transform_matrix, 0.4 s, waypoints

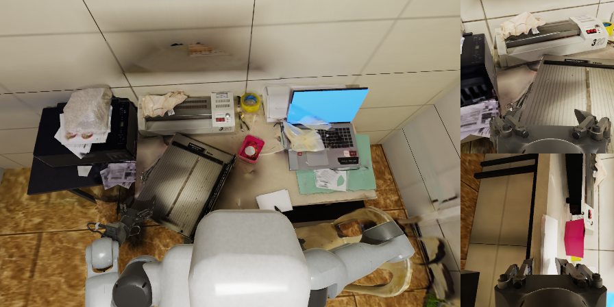R 282 -242 4, 89 35 -31, 28 12 95, 37. L 298 346 169, 80 -17 -58, -23 -97 -3, 89. Camera 41 -11 1234, 40 -1 -92, -1 -100 1
right matrix: -0.368 0.282 0.886 0.282 0.930 0.116 0.349 -0.242 -0.004 0.952 -0.305 0.004; gripper: 0.037
left matrix: 0.558 -0.230 0.797 0.298 -0.155 -0.973 -0.172 0.346 0.815 -0.028 -0.579 0.169; gripper: 0.089

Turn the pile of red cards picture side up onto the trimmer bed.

right matrix: -0.363 0.281 0.888 0.282 0.932 0.112 0.346 -0.243 -0.003 0.953 -0.302 0.010; gripper: 0.000
